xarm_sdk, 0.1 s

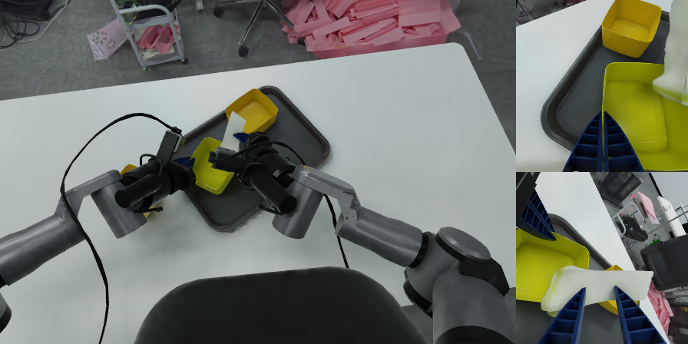R 501 -4 153, 71 42 -56, 70 -35 63, 36. L 500 120 80, 59 -41 -70, -51 -86 8, 2. Camera 120 -21 904, 38 -4 -93, -9 -100 0
right.set_servo_cartesian([501.2, -3.8, 152.9, 131.8, -32.9, 94.5])
right.set_gripper_position(302)
left.set_servo_cartesian([499.8, 120.3, 80.0, 173.6, -45.3, -26.0])
left.set_gripper_position(17)

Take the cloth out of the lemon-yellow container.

right.set_servo_cartesian([506.1, -10.9, 160.2, 131.2, -34.4, 93.3])
right.set_gripper_position(257)
left.set_servo_cartesian([499.7, 122.6, 86.8, 173.3, -45.6, -25.7])
left.set_gripper_position(0)
